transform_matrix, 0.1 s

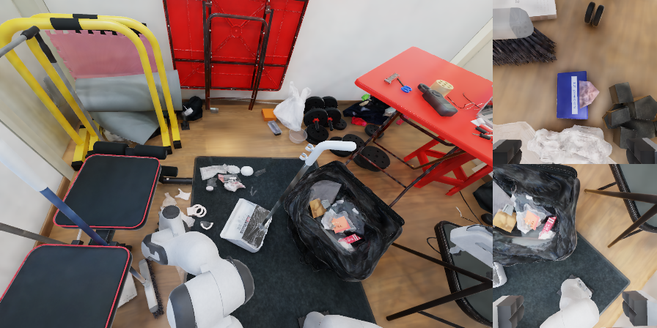R 152 -472 694, 0 0 -100, -76 -64 0, 78. L 515 448 119, -4 22 -98, 97 25 2, 78. Camera 177 237 1203, 56 -21 -80, -17 -98 13
right matrix: 0.645 -0.764 0.001 0.152 -0.764 -0.645 -0.003 -0.472 0.003 0.002 -1.000 0.694; gripper: 0.078
left matrix: -0.251 0.967 -0.039 0.515 0.942 0.254 0.219 0.448 0.221 0.019 -0.975 0.119; gripper: 0.078

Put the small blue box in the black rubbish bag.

right matrix: 0.644 -0.765 0.000 0.152 -0.765 -0.644 -0.003 -0.472 0.002 0.002 -1.000 0.694
left matrix: -0.242 0.969 -0.051 0.515 0.945 0.248 0.212 0.454 0.218 0.003 -0.976 0.112
